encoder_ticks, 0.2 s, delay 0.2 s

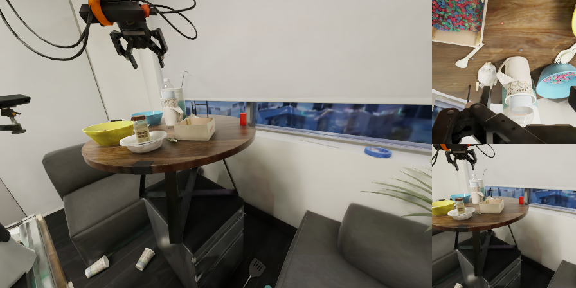R joints 14 -35 -23 -132 10 122 -46, 476 -44 260, 43 31 -85, -58 82 1, 88. Camera 152 -548 190, 75 56 -36, 58 -81 -5
2204,1645,1789,549,2161,3441,1524,88

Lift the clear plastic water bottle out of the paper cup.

2234,1678,1785,565,2200,3478,1505,88
